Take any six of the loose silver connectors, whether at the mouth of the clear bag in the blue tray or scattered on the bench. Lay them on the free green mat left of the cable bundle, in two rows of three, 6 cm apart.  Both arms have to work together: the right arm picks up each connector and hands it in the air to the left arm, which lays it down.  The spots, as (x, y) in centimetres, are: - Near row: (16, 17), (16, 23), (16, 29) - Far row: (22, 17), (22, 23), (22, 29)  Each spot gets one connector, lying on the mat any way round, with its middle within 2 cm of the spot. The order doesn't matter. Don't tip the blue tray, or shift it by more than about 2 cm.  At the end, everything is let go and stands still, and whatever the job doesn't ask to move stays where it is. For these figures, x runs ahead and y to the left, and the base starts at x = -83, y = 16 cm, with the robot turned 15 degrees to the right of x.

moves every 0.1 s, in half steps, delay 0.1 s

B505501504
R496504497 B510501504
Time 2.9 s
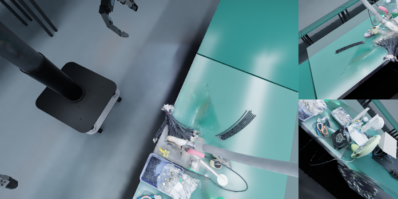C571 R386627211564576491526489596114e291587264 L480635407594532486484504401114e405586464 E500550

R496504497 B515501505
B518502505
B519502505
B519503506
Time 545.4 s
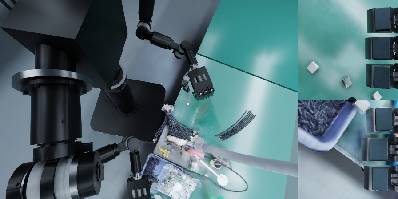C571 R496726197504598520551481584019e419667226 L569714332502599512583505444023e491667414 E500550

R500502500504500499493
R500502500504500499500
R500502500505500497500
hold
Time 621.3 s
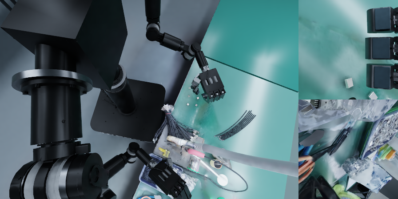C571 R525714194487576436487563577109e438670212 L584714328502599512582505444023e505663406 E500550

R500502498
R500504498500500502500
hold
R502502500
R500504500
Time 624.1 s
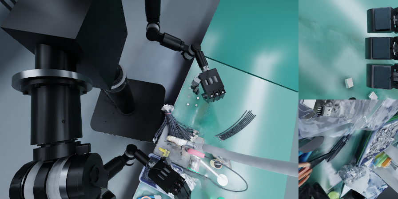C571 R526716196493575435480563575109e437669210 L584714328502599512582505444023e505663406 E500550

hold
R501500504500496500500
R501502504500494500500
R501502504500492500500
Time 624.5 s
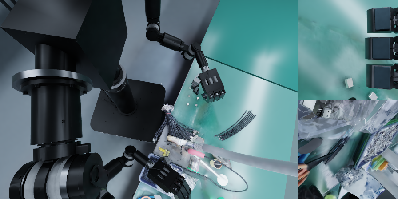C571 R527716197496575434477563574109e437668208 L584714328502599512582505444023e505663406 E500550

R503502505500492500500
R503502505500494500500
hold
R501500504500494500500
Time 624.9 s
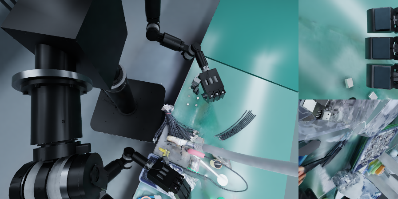C571 R527717197499575434474563573109e436668206 L584714328502599512582505444023e505663406 E500550

R501502504500492500500
R503502504500492500500
R503500505500492500500
R503502504500492500500e487496497
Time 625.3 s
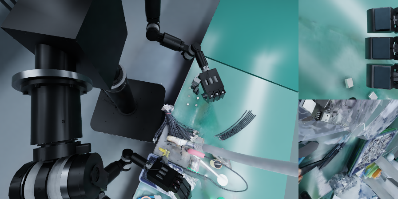C571 R527717198502575434470563571109e435667204 L584714328502599512582505444023e505663406 E500550

Re488498502
R499502504500496500500
R501500506500494500500
R501500506500494500500
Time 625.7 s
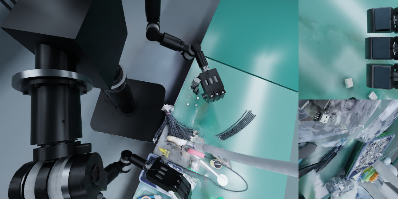C571 R528717199505576435467563570109e434666203 L584714328502599512582505444023e505663406 E500550

R501502504500494500500
R501502506500494502500
R501500506500494502500
R501500504500494500500
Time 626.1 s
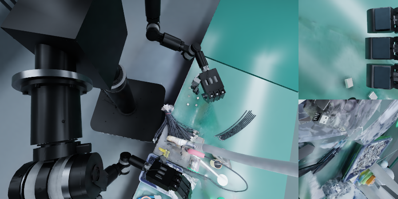C571 R528717200508575435464563569109e433666202 L584714328502599512582505444023e505663406 E500550

R501502506500494500500
R501502504500494500500
R501502506500492500500
R501502506500492500500
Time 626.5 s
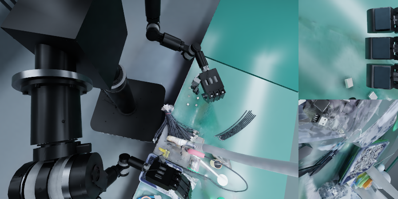C571 R528717201511575435461563567109e433665200 L584714328502599512582505444023e505663406 E500550

R501502506500494500500e490498500
R500500500500500500500
R500500500
hold
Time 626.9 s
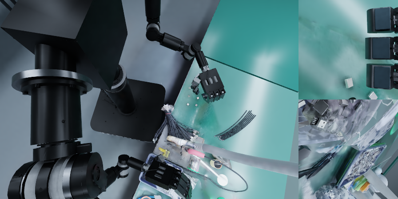C571 R528717202513575436459563566109e432664200 L584714328502599512582505444023e505663406 E500550

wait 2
R500494500
R500488500
R496480503506504501500
R493474506512510499500
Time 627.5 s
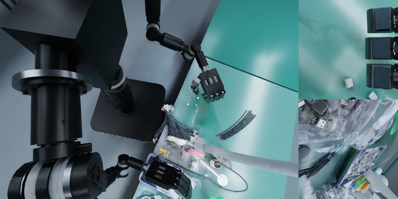C571 R528715202512577437460561568109e431664200 L584714328502599512582505444023e505663406 E500550

R484478512524524499484
R477484515535534499484
R475490519538536498488
R477492519539538500486
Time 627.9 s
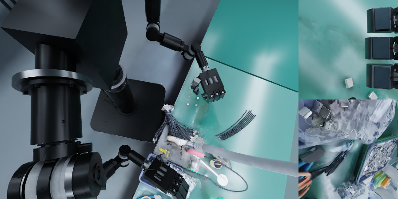C571 R525711204502587451474547584084e429665204 L584714328502599512582505444023e505663406 E500550

R487506515541538500489
R497518513540536498485
R501524514539536500488
R505526513539538500486
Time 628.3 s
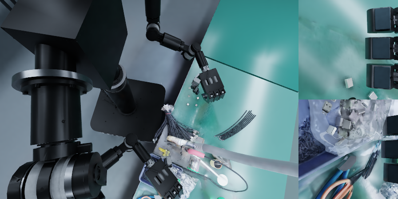C571 R522713207492598480500520598055e429669216 L584714328502599512582505444023e505663406 E500550

R504520511531530500496
R504514507520522500494
R501508504510510498500
hold
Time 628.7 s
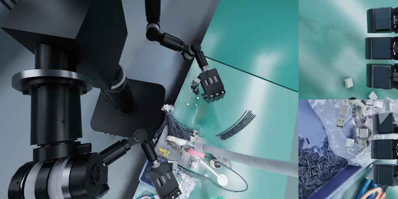C571 R523717209491600502520500598042e434671225 L584714328502599512582505444023e505663406 E500550

hold
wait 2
R499492496494494499508
R499486494485486499508
R496478491475476499516
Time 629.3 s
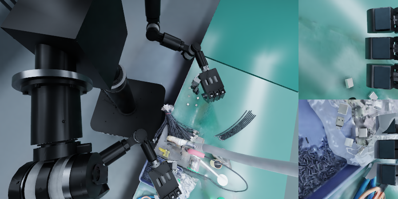C571 R523716209491600498517503598048e433671223 L584714328502599512582505444023e505663406 E500550

R496470489467466497517
R497470484462464496519
R499474484463464498516
R510488481463462498519
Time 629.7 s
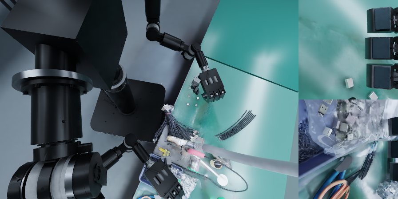C571 R522710206497596473494527596078e428668212 L584714328502599512582505444023e505663406 E500550

R520502479463462498515
R524508479463466498518
R524512479465466497515
R515516485477478497507
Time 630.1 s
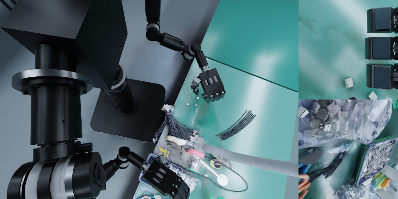C571 R527711202512583446467554577110e429664201 L584714328502599512582505444023e505663406 E500550

R506522491487490499500
R504518499496496499500
R502514500
R500508500
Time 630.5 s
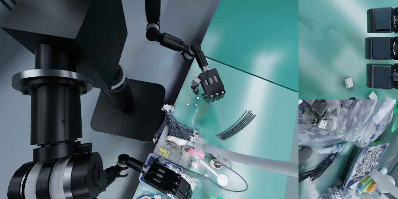C571 R528715201515580442464559573112e431664200 L584714328502599512582505444023e505663406 E500550

hold
hold
hold
R500502502500498502500
hold
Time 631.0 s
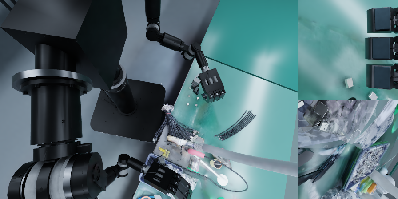C571 R528716201515580442464559573112e431664200 L584714328502599512582505444023e505663406 E500550

R500504500
R500504502
R500504502
hold
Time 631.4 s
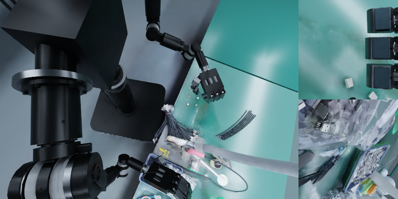C571 R528716201515580443464559572112e431664200 L584714328502599512582505444023e505663406 E500550

R500502500
R500504500
hold
R500502502
